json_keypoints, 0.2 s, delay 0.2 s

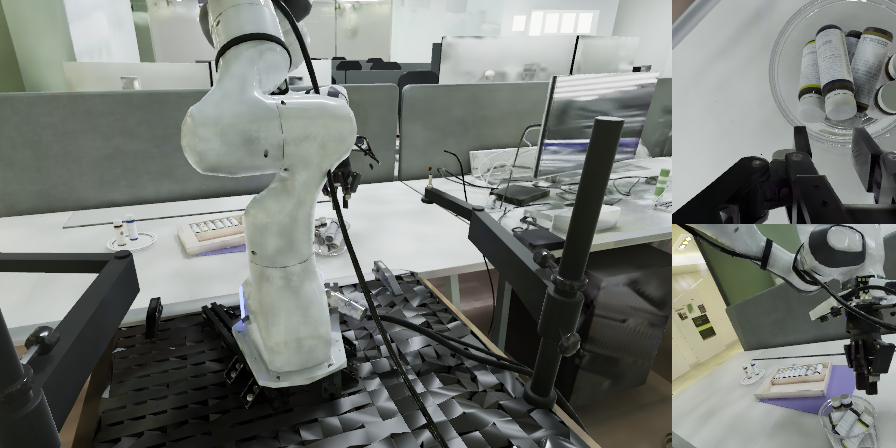R 463 -263 114, -46 9 -88, 65 71 -27, 26. Camera -618 106 525, 88 -29 -38, -31 -95 0
{"arm": {"points": [518.6, -274.0, 219.8, 448.0, -278.9, 120.2, 477.7, -246.3, 108.0]}}

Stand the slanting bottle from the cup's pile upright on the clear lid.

{"arm": {"points": [520.8, -269.6, 220.4, 450.5, -269.6, 120.4, 480.5, -236.3, 110.0]}}
